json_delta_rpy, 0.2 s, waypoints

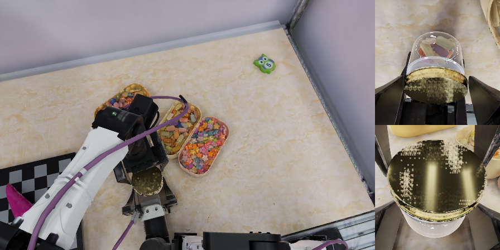R 272 75 28, 100 1 -5, 1 -100 2, 82. L 302 77 77, -3 4 -100, 16 -99 -4, 84. Camera 152 0 740, 36 -10 -93, -24 -97 1

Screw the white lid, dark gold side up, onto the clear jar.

{"right": {"position": {"x": 0.0, "y": -1.0, "z": -2.0}, "rotation": {"roll": -0.6, "pitch": 0.2, "yaw": 0.2}, "grip": 0.79}, "left": {"position": {"x": -3.4, "y": 9.2, "z": -5.9}, "rotation": {"roll": 0.1, "pitch": 0.5, "yaw": 11.3}, "grip": 0.81}}
